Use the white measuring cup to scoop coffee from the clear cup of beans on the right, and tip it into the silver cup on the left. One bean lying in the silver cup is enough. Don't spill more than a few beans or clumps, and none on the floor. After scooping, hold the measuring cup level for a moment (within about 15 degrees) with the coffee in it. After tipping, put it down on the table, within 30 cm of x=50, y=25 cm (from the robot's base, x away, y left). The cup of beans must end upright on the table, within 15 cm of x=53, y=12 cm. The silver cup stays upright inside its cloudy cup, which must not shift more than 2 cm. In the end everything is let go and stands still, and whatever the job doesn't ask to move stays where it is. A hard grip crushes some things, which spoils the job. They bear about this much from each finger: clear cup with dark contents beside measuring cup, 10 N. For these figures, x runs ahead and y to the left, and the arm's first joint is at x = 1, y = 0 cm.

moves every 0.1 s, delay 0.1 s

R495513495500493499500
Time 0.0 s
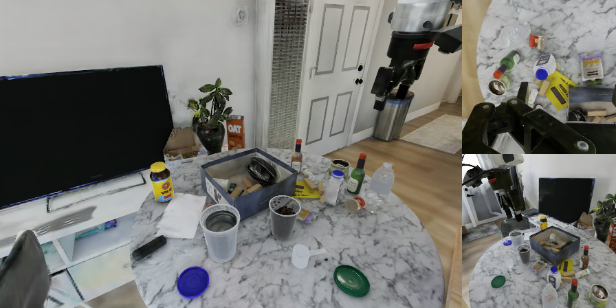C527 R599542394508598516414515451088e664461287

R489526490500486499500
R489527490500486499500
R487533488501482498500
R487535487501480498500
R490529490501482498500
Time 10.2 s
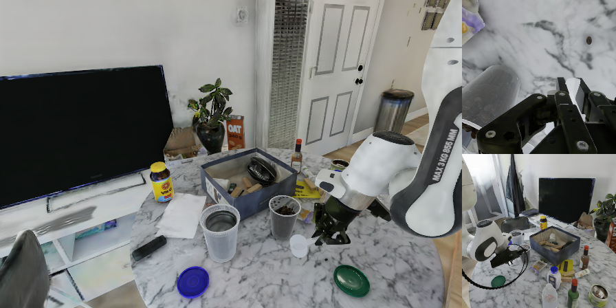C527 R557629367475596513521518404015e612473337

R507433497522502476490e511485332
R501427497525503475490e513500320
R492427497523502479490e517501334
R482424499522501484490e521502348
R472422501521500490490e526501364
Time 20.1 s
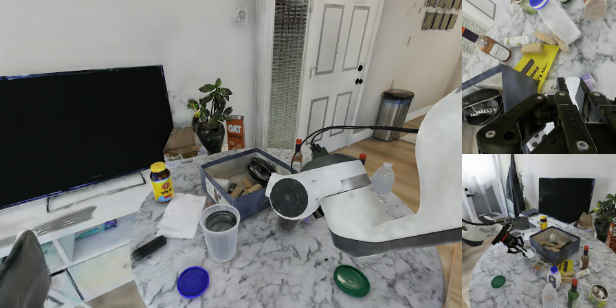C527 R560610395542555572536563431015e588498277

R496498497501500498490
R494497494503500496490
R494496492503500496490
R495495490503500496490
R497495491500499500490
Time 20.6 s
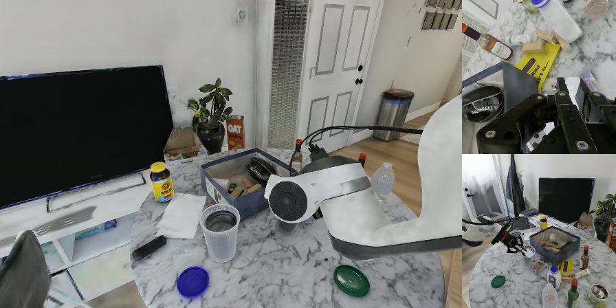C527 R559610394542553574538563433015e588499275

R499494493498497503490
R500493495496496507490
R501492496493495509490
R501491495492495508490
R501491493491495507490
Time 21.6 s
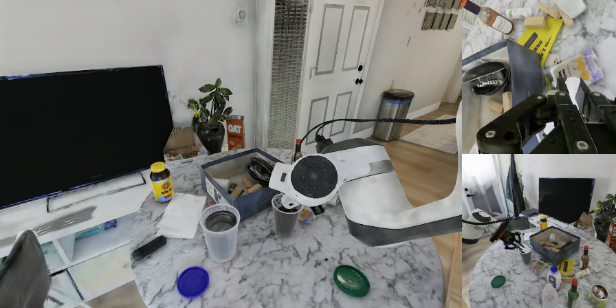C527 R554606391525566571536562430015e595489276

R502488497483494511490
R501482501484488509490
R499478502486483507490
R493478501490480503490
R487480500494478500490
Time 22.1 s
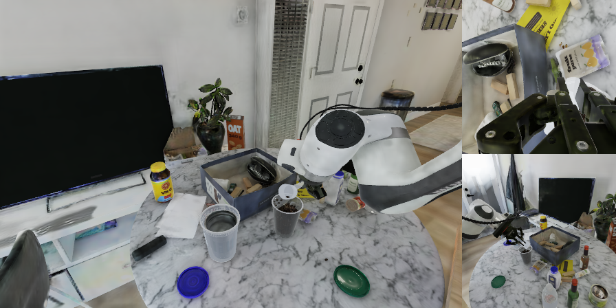C527 R552598395509576564538557427015e602478285

R482481501497478498490
R480481503499477497490
R487487502500484498490
R493493501499490498490
R498498499499495499490e509491512
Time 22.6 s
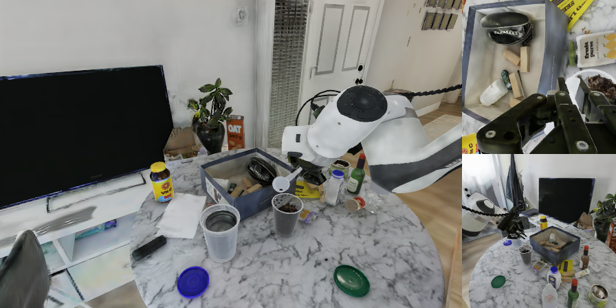C527 R545591397494577564555556438015e607473289

R500500497498497499490
R500500498
hold
hold
hold
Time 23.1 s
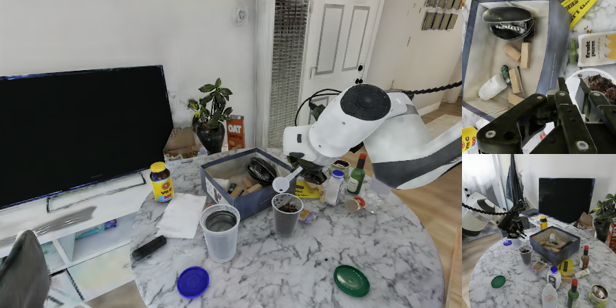C527 R545591396492577563559555440015e608471291

hold
R501500502
R501499502
R500499502
hold
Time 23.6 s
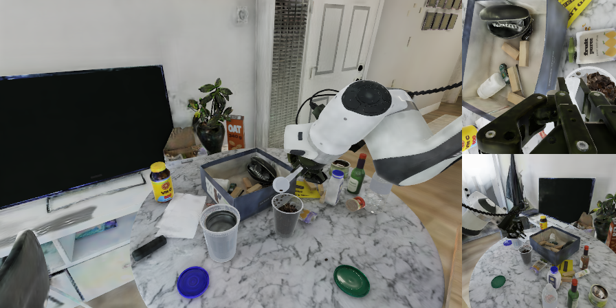C527 R545591396492578561558554439015e610470294

hold
hold
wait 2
R494502499494499502490
R488503499487497504490
R483504499480496505490
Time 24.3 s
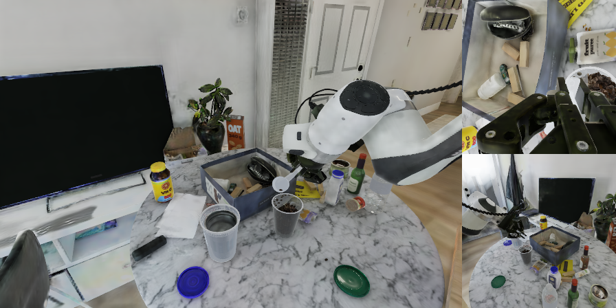C527 R545591396492579561558554438015e610469296

R480502498474494507490
R478498497471494509490
R476493495470493511490
R477491493472493510490
R479495491474492509490
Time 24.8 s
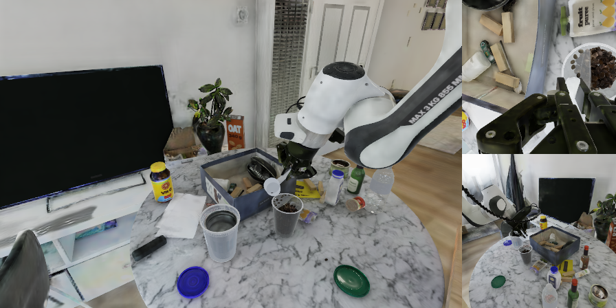C527 R538593397484592536557538427015e617465317

R480501491475492508490
R480507492475492507490
R479510495477492506490
R477513499479493505490
R473518502481494505490
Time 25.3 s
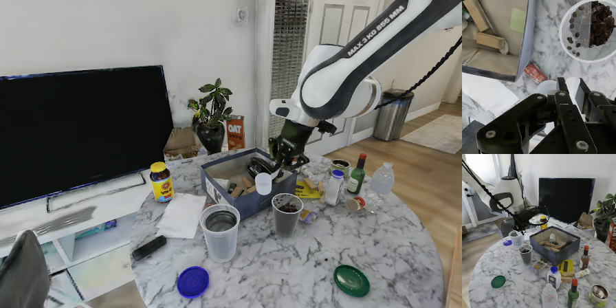C527 R530590393472596503560520422015e619465324

R470522503483495504490
R465525504486496504490
R461527504488496503490
R460528504490497503490
R462527505492498502490
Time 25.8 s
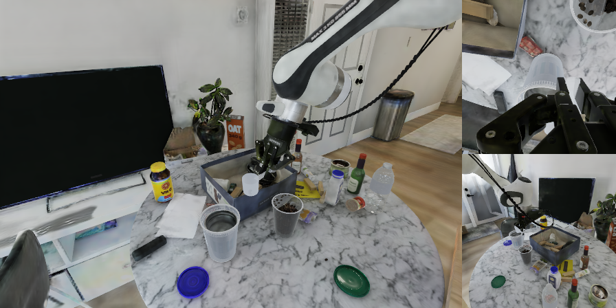C527 R519591392468593482563507423015e610471329

R466526506494499502490
R477523506496499502490
R481521506496499502490e482520514
R484519505496500502490
R485517505496500502490
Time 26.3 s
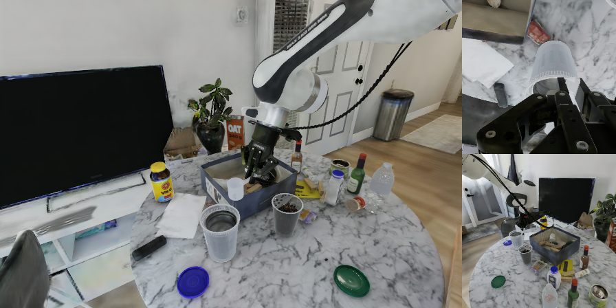C527 R509595392467591476565503424015e603477332

R487517505497500501490
R487517504497501501490
R487518503497501501490
R487518502497501501490
R489518503497502501490
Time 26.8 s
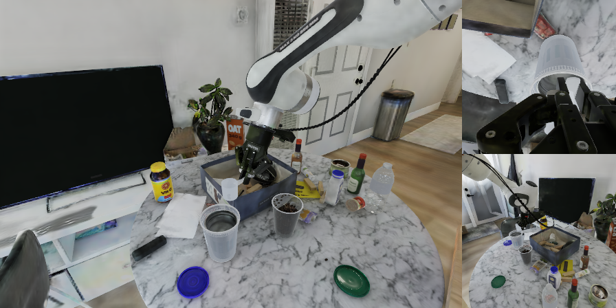C527 R505596392467591474566503425015e600480334

R492518503497502501490
R495517503497502501490
R497516503497502501490
R498515503498502501490
R498514503
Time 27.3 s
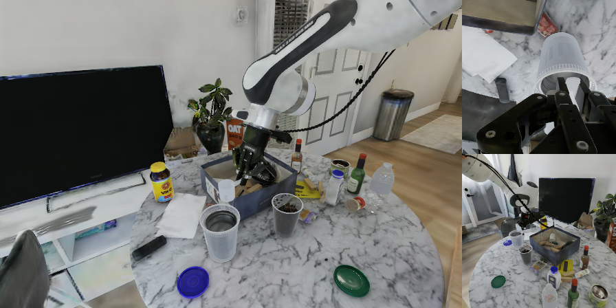C527 R503597393467590473566502425015e599482335

R498514502
R498514502
R499510502
R499506503
R499501502
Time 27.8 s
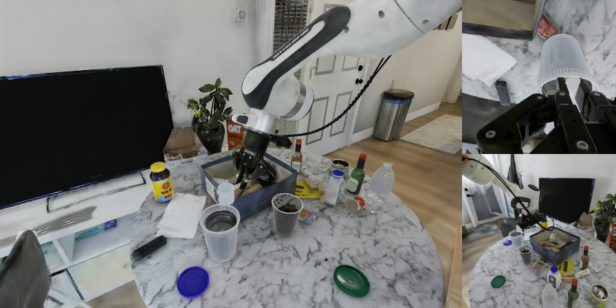C527 R503600393466590472565500424015e597483336

R499498502
R500497501
R500498500
hold
hold
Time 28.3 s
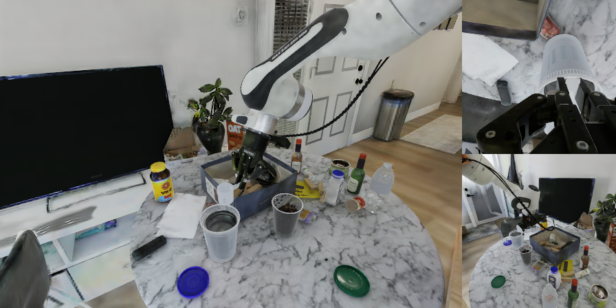C527 R502600393466590472565501424015e597484336

R502499499
hold
hold
R502499499
R502499499
R502499499
R502499499
R502499498
R502499498
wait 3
R499497499507500496490
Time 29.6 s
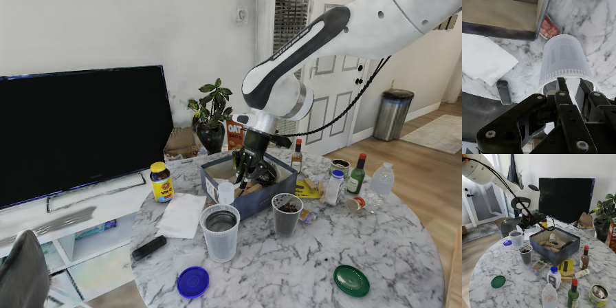C527 R503600393465590472565501424015e597483336

R499494499515500493490
R500491498521500489490
R500488495524501487490
R501486495525501487490
R503486498525502487490
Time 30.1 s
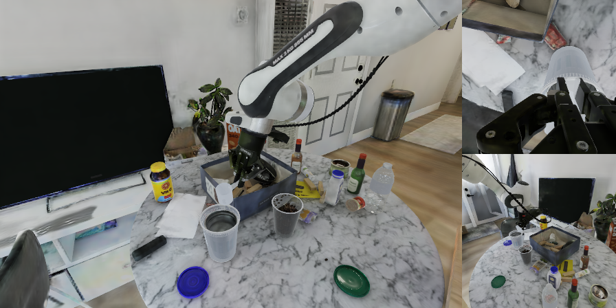C527 R501598393473596491566511426015e597481329

R505488500525502487490
R505489502526502487490
R504489502526502488490
R502490502526503488490
R500491502527503488490
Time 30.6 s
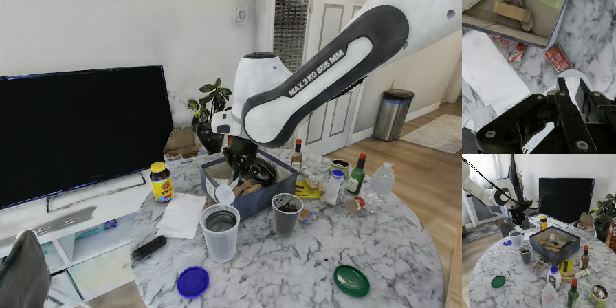C527 R502593390488597521570523432015e596479315

R497493503528503488490e484515461
R495495503529502488490e480521459
R494496503530502488490
R494495502530503488490
R493493502531503487490
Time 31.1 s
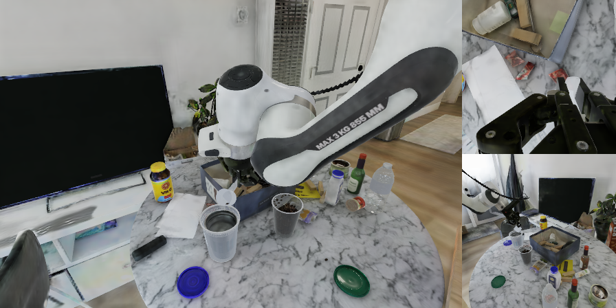C527 R502591386500588548574533441015e593482301

R490491501532503487490
R487488501533503487490
R485487501534503488490
R484487500534502488490
R483487500535502489490
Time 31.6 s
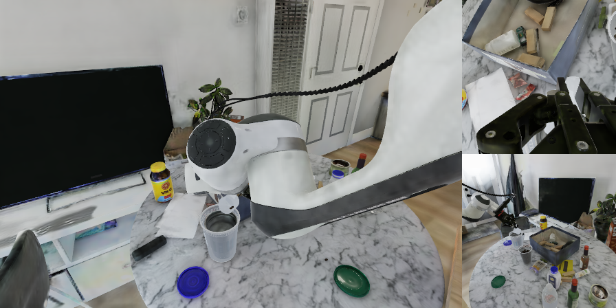C527 R501592381512569572579537451015e587493285

R482487498535501489490
R481487497535501489490e481565472
R480487495536500489490e482567477
R479488493535500490490
R479491490535500490490
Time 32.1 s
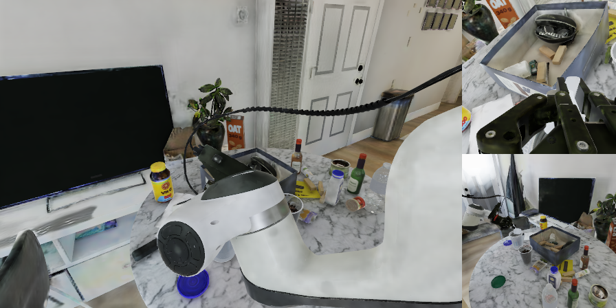C527 R500592378520539590585538464015e582511274

R479493489533500491490
R480494489530499493490
R481494489527499494490
R483493492520499497490
R483491492519499498490
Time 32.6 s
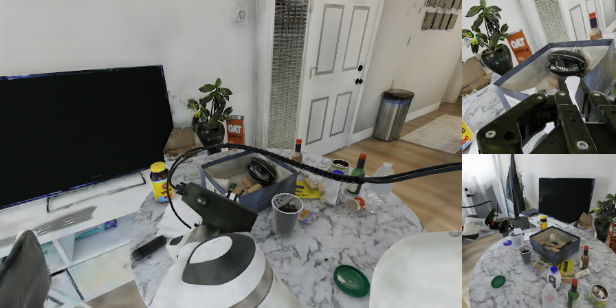C527 R497593374523509597590535475015e579529270

R484490493518499498490
R484489493519499497490
R484492492520499497490
R485493494516499498490e493529515
R486493496513498499490e493521514
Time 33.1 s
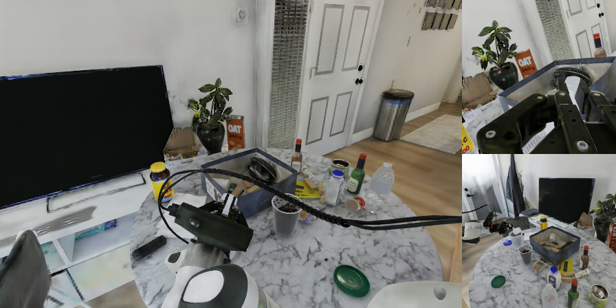C527 R496593371523494597592533480015e579539270

R487493497509499501490
R489493498507499503490
R490493497506499503490
R492494497505499503490
R493497496504499503490
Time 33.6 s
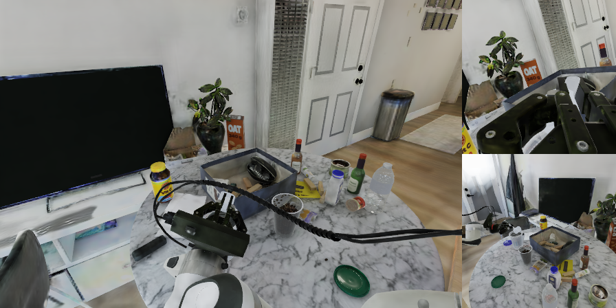C527 R494592372522487597593532483015e578542271

R493499496503499502490
R495499496
R497500497
hold
hold
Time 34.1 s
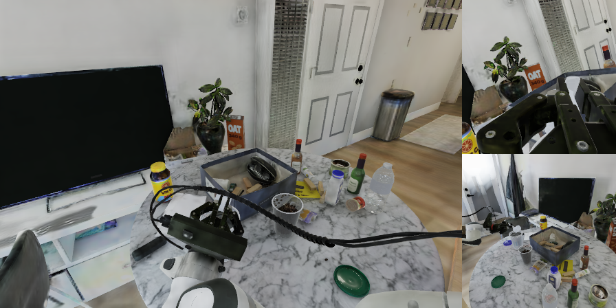C527 R492591371522484596593535485015e577543273

hold
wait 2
R504498498493502505490
R507497496487503511490
R510496493481504516490
R513496492475505519490
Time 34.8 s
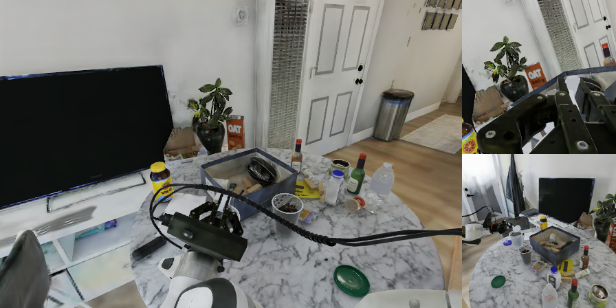C527 R492591370523487597591538484015e577541273

R516499489472505520490
R520502487471505520490
R523507484471504520490
R525512481471504520490
R527515479471504520490e524425502
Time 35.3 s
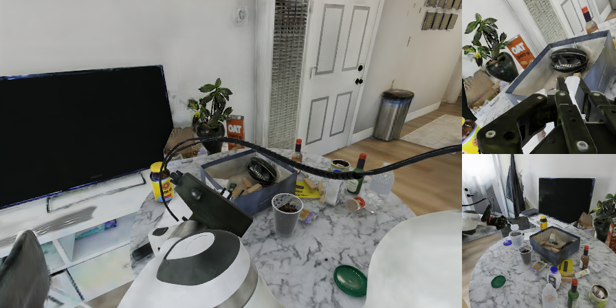C527 R494587369527517595579552468015e579524272

R528517477471504520490e526425506
R530519475471504520490
R531520473470504521490
R532522471470504521490
R533523469471504521490
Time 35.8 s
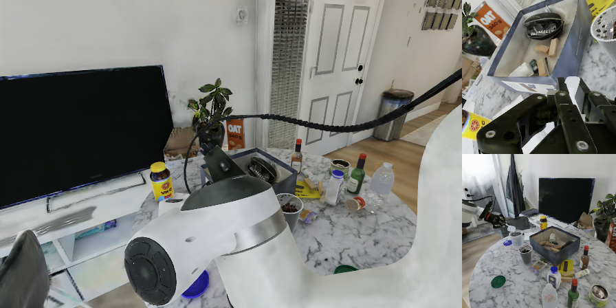C527 R499589365523547585564558450015e586503274

R534523468471504520490
R535523467471504520490
R534523468471504520490
R533523469471504520490e540445535
R532524470472505520490e537451538
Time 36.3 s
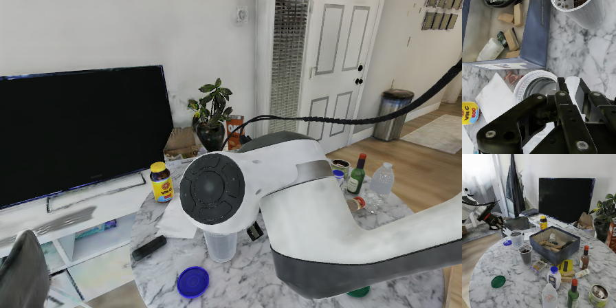C527 R506595358511573567548555432015e595486281

R530526471471505521490
R527531471471505521490
R525533472471504521490
R523536474472504520490
R521537476473504520490
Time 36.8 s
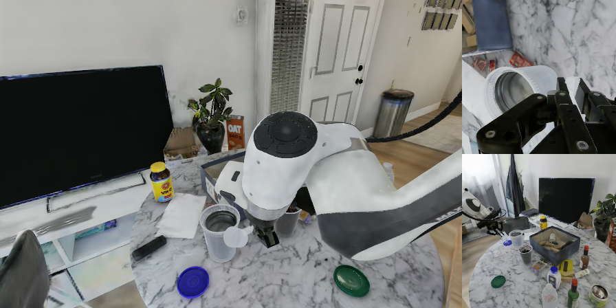C527 R511604353494590543532543415015e602475293

R519539480474503520490
R517537484477503519490
R515525490483502514490
R514521494487502512490
R512513495490501510490
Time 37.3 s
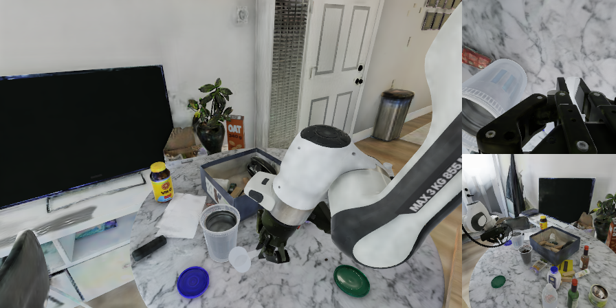C527 R514618347476596517520522405015e601475310

R513517494490501510490
R513515496492501509490
R514524498492502510490
R515534498491502510490
R515541496490502510490
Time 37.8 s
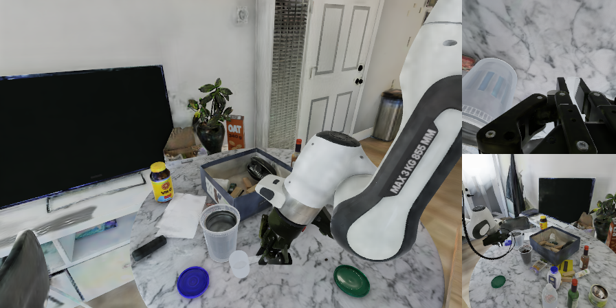C527 R514622346465593504516511402015e601477327

R514543496491501509490
R511536495494501507490
R509531493496500505490
R506526490497499504490
R505523490498499504490
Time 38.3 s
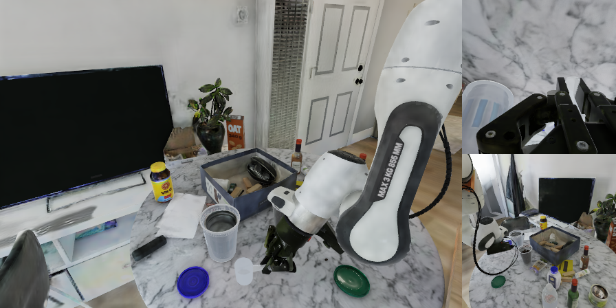C527 R517633347457590496512502401015e601487347

R505521492498499503490
R507519494
R508519495
R508518494
R508518494
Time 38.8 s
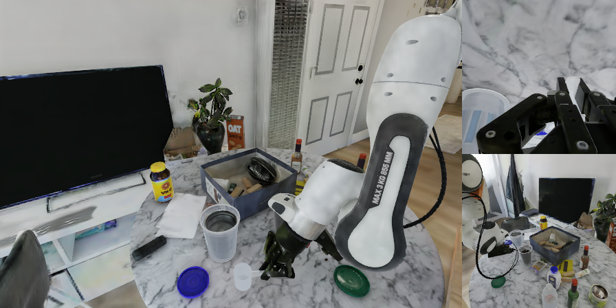C527 R516637346454589494511499401015e600492351

R508517494
R509515494
R509513495
R510511495502498501490
R510510495502498501490
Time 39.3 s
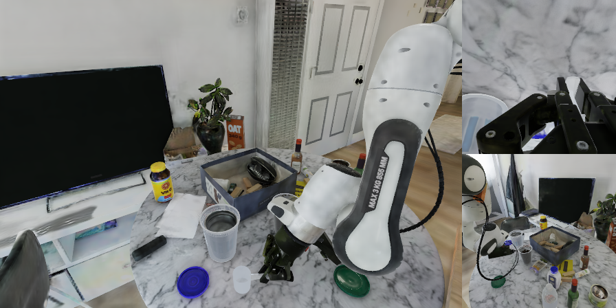C527 R516640346454588493511498401015e599494353

R511510495502498501490
R511510495502498500490
R511509496
R510506497
R506502498
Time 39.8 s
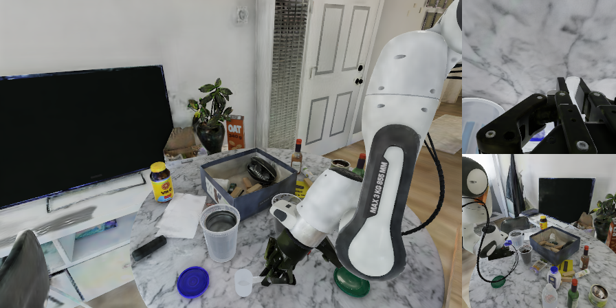C527 R517642345453588493512499401015e598496354

R504501499
R503501499
R503501499
R503501499500499499531
R503501499500500499531
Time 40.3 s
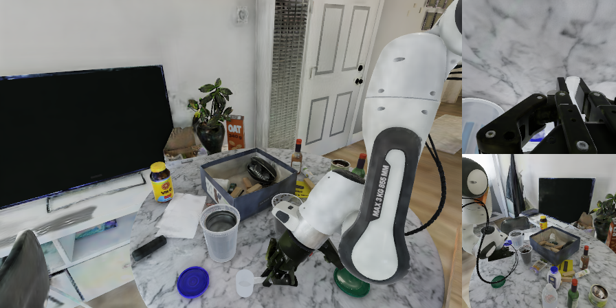C527 R517642345452588494513500401015e597496353

R503501499499500499530
R500499499499500499521
R498497500499500500512
R498497501
R498497501
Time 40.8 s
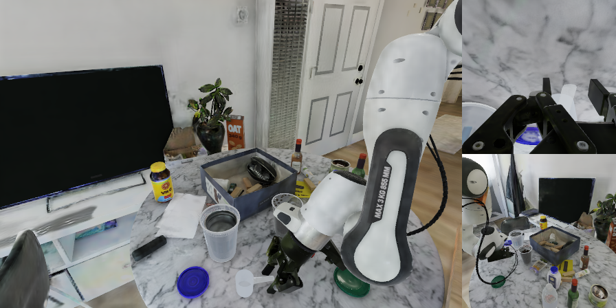C527 R519643344453588494513500401046e597496353

R498497501
R498497501
R498497501
R498498501
R499498500
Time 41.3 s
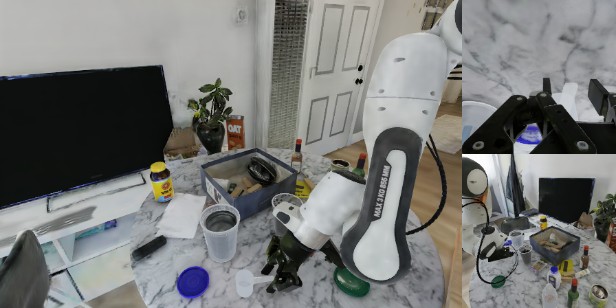C527 R518642345453588494513500401045e598496353

hold
R501488499
R503477499
R507464500501500498500
R511455500501500496500
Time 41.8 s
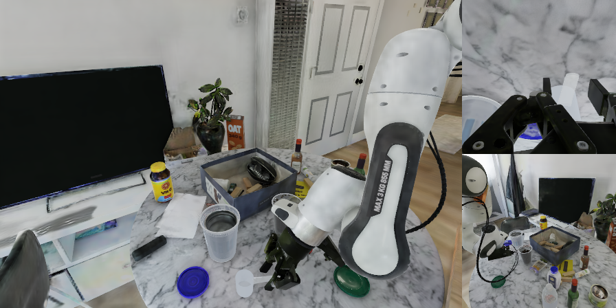C527 R517639345453588493513499401045e600493353

R516447500502500493500
R518443500502500491500
R521439500503500490500
R522437501503501489500
R520454501503501491500
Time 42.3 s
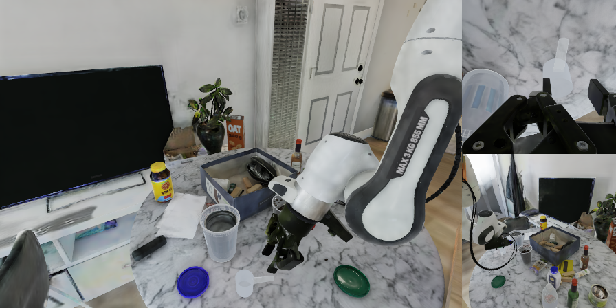C527 R519621345460592493514498401045e610478344

R516472501502501494500
R512489499501501497500
R508499497
R505502497
R502502497
